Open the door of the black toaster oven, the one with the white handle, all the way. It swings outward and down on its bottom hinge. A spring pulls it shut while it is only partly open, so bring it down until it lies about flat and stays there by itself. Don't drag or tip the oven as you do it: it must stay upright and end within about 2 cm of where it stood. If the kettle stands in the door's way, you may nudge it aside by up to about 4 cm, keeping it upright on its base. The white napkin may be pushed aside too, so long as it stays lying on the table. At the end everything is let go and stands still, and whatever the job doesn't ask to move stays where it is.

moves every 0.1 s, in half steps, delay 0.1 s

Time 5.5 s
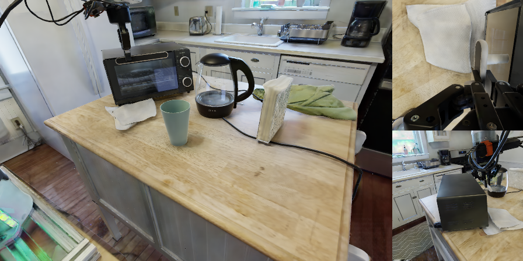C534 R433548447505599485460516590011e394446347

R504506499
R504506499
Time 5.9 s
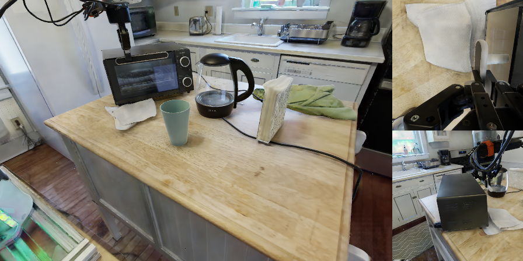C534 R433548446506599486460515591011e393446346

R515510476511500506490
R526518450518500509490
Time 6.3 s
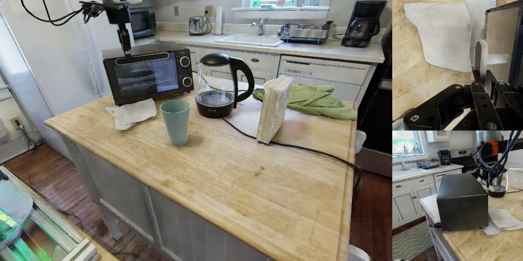C534 R434548444504600492460509591011e392444342

R538534422519498511490
R538540422522498510490
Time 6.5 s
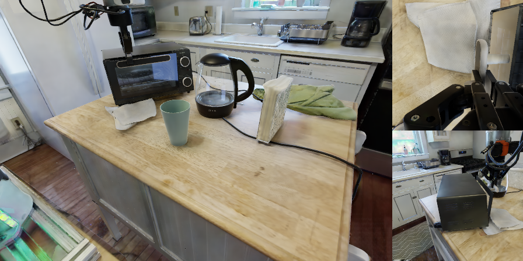C534 R436550438501600497460504592011e390443338

R532538433522498510490
R535550425522498510490
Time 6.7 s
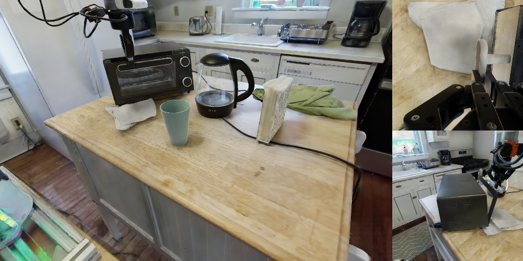C534 R438552434499600503460497592011e388441334

R536558424524498511490
R530556434521498512490
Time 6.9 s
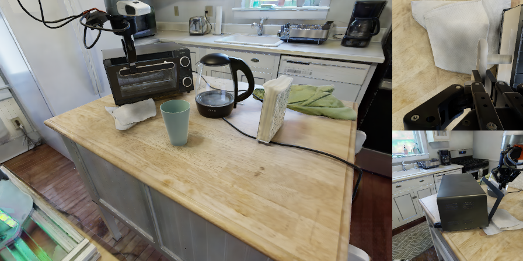C534 R441555429497600508461491592011e386441330

R529564438523498513490
R527570442523498513490
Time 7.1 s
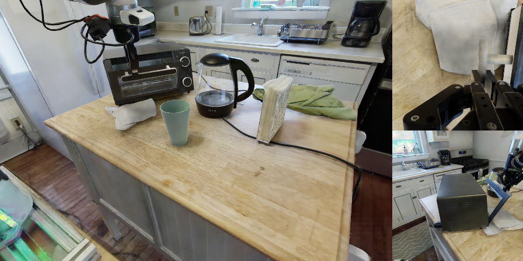C534 R443559424494599515461484591012e386440328

R522566450522498510490
R520572456522496510490
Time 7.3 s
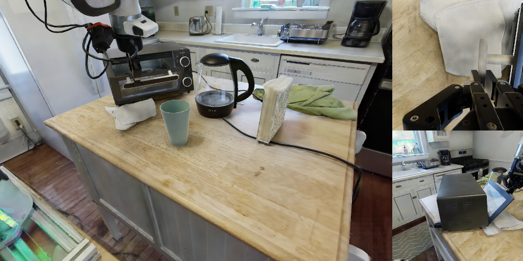C534 R445564419491597521462478590013e386440327

R517578459521496512490
R514570467519496511490
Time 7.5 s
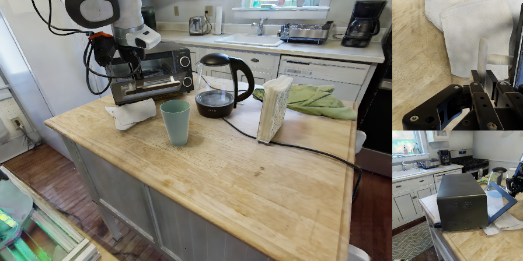C534 R447568416490596527462471588014e387440327

R513578471519496513490
R511584476519496513490
